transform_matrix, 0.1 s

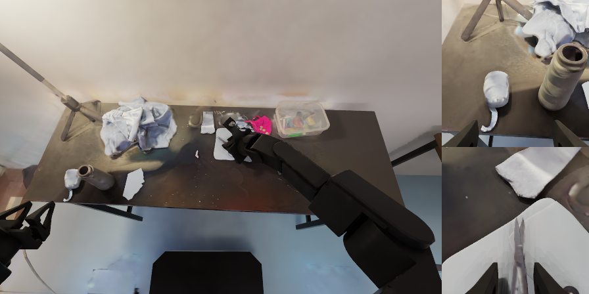R 542 -106 20, 43 58 -69, 78 -62 -4, 26. L 308 357 149, 87 1 -50, 1 -100 0, 55. Camera 229 -97 659, 43 2 -90, 1 -100 -2
right matrix: 0.457 0.781 0.426 0.542 0.525 -0.623 0.580 -0.106 0.718 -0.041 -0.694 0.020; gripper: 0.026
left matrix: 0.500 0.011 0.866 0.308 0.004 -1.000 0.010 0.357 0.866 -0.002 -0.500 0.149; gripper: 0.055

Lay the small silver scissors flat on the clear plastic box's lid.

right matrix: 0.469 0.779 0.416 0.541 0.536 -0.625 0.567 -0.110 0.702 -0.042 -0.711 0.011
left matrix: 0.499 0.011 0.866 0.308 0.006 -1.000 0.010 0.357 0.866 0.000 -0.500 0.149; gripper: 0.056
